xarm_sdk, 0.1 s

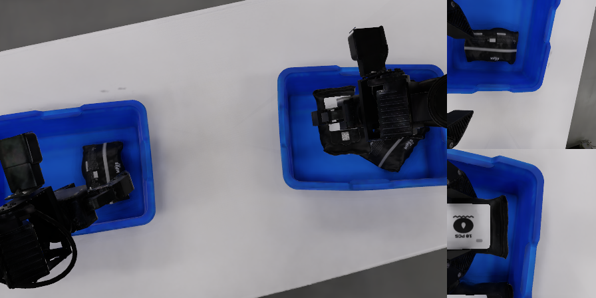R 516 -218 79, 29 7 -95, -5 -99 -9, 64. L 462 215 166, 44 -32 -84, -7 -94 33, 91. Camera 219 66 1060, 27 -6 -96, -22 -98 0
right.set_servo_cartesian([516.2, -217.6, 78.7, -174.8, -16.9, -4.3])
right.set_gripper_position(524)
left.set_servo_cartesian([462.4, 214.8, 165.7, 158.7, -26.3, 5.4])
left.set_gripper_position(749)

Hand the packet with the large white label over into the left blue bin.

right.set_servo_cartesian([522.2, -224.2, 111.0, -165.0, -17.0, -7.8])
right.set_gripper_position(468)
left.set_servo_cartesian([460.0, 189.4, 169.2, 148.2, -23.9, 10.3])
left.set_gripper_position(756)
